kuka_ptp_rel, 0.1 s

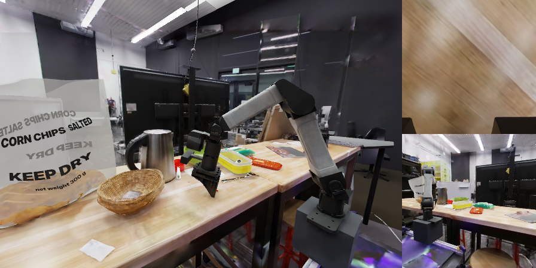R joints 41 117 83 -45 0 0, 289 248 13, 15 13 -98, 64 -77 0, 23. Camera -103 616 327, 78 -60 -17, -60 -80 3

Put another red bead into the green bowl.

PTP_REL {A1 0.00, A2 0.00, A3 0.00, A4 0.00, A5 0.00, A6 -0.06}
GRIP(0.0)
